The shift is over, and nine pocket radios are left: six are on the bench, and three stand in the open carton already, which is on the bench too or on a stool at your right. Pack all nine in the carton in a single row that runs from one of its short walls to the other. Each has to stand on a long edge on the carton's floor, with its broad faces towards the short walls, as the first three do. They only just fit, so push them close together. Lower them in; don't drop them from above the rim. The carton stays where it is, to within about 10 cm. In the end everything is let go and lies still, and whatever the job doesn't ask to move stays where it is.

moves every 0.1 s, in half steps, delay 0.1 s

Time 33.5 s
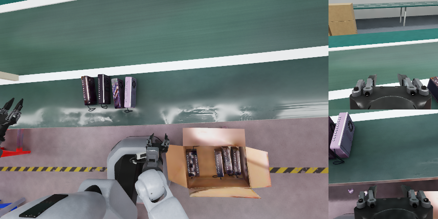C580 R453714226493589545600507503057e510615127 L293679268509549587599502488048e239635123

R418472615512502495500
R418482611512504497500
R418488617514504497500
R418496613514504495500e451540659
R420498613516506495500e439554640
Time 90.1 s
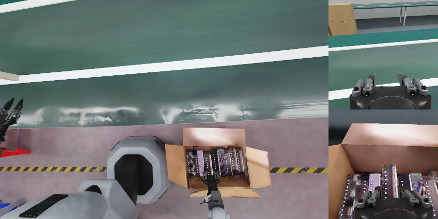C580 R516773177490578562599502514034e509625121 L293679268509549587599502488048e239635123

R508542507e468558440
R506530500e468544442
R512518507
R511518511
R506520504e472534466
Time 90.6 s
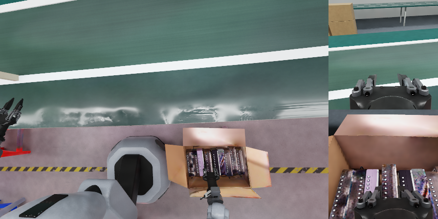C580 R517781178491577563599501514034e503637109 L293679268509549587599502488048e239635123

R502518496e469534458
R508508503
R509506509
R506510504e477524478
R504514500e472528472
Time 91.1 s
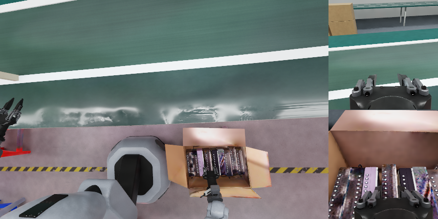C580 R516785178490578562599501514034e499643104 L293679268509549587599502488048e239635123

R508508503
R508502505
R506500502
R504500500
R504498502
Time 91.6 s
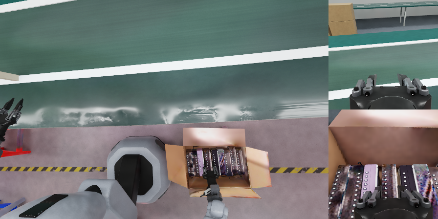C580 R517787178491578562599501513034e495647101 L293679268509549587599502488048e239635123

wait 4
R502500500498500500514
R500500500500500500506
hold
hold
hold
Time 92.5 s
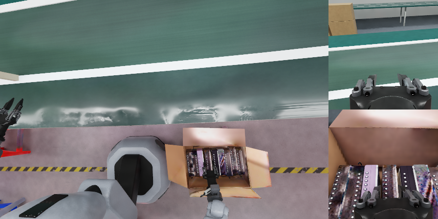C580 R516787178490578562599501514039e496646101 L293679268509549587599502488048e239635123

hold
R502484500
R502468500
R497434490
R491408477e508404470
R488382463e499378462
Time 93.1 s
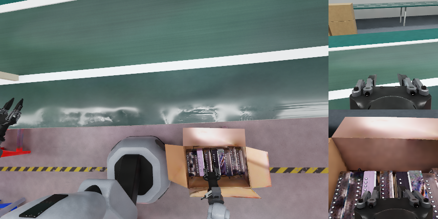C580 R518777178492577563599500513039e497637099 L293679268509549587599502488048e239635123

R487368457
R491376447
R494390443
R499424454
R498452470
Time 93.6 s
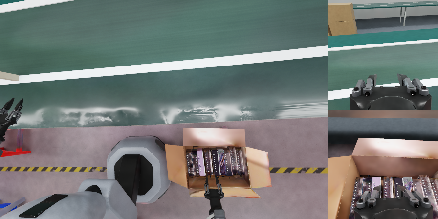C580 R518748166491577563599501513039e494610091 L293679268509549587599502488048e239635123

R495478488
R494494494
R494500498
R496500498
R496500498
R496500498
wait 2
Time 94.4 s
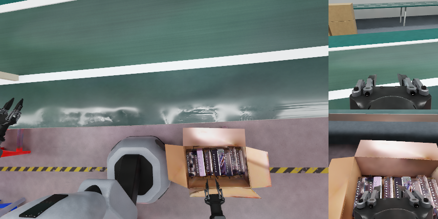C580 R517744164491577563599501513039e491605089 L293679268509549587599502488048e239635123

hold
hold
hold
hold
hold
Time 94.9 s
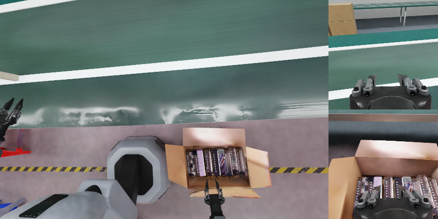C580 R517744164491577563599501514039e491605089 L293679268509549587599502488048e239635123

hold
hold
hold
hold
hold
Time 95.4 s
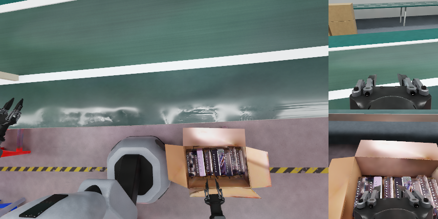C580 R517744164491577563599501514039e491605089 L293679268509549587599502488048e239635123

hold
hold
hold
hold
hold
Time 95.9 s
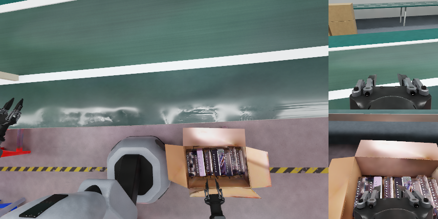C580 R517744164491577563599501513039e491605089 L293679268509549587599502488048e239635123

done
